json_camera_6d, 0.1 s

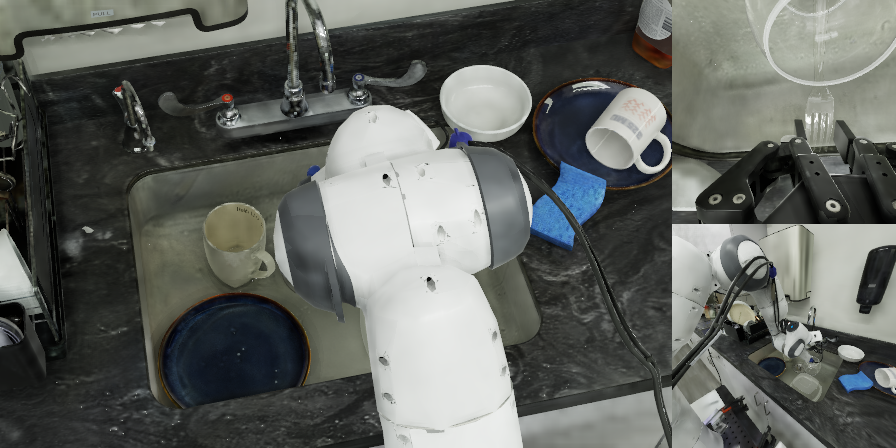R 61 -92 1497, 4 -12 99, -100 -4 3, 31. Camera 1165, 0 -58 -82
{"arm": {"position": [0.061, -0.092, 1.497], "rotation": [-0.039, 0.992, 0.123, -0.999, -0.043, 0.031], "gripper": 0.031}}

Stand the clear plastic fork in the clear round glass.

{"arm": {"position": [0.062, -0.091, 1.492], "rotation": [-0.038, 0.993, 0.115, -0.999, -0.042, 0.032], "gripper": 0.036}}
